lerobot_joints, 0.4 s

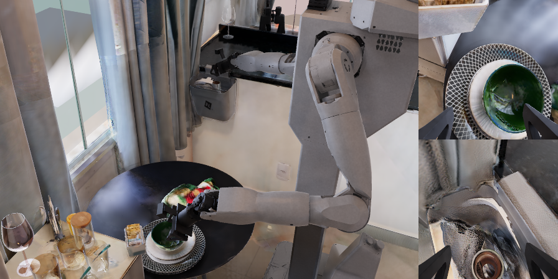R joints -28 -31 0 42 -29 -22 -1, 751 -661 193, 74 -32 -59, -41 -91 -1, 72. L joints -31 28 25 -105 59 45 -9, 398 546 194, 64 4 -76, 37 -89 26, 67. Torso joints -100. Base. Camera -193 1528 1349, 34 -75 -56, -91 -41 0
{"right_j1.pos": -28.2, "right_j2.pos": -30.6, "right_j3.pos": 0.4, "right_j4.pos": 42.1, "right_j5.pos": -29.3, "right_j6.pos": -21.6, "right_j7.pos": -1.2, "right_grip.pos": 80, "left_j1.pos": -30.9, "left_j2.pos": 28.2, "left_j3.pos": 25.4, "left_j4.pos": -105.1, "left_j5.pos": 58.5, "left_j6.pos": 45.2, "left_j7.pos": -9.2, "left_grip.pos": 74, "t1.pos": -100.0, "forward.pos": 0.0, "left.pos": 0.0, "turn_left.pos": 0.0}

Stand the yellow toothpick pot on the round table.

{"right_j1.pos": -28.2, "right_j2.pos": -30.7, "right_j3.pos": 0.4, "right_j4.pos": 42.2, "right_j5.pos": -29.1, "right_j6.pos": -21.3, "right_j7.pos": -1.1, "right_grip.pos": 85, "left_j1.pos": -30.9, "left_j2.pos": 28.2, "left_j3.pos": 25.4, "left_j4.pos": -105.1, "left_j5.pos": 58.5, "left_j6.pos": 45.2, "left_j7.pos": -9.2, "left_grip.pos": 76, "t1.pos": -100.0, "forward.pos": 0.0, "left.pos": 0.0, "turn_left.pos": 0.0}
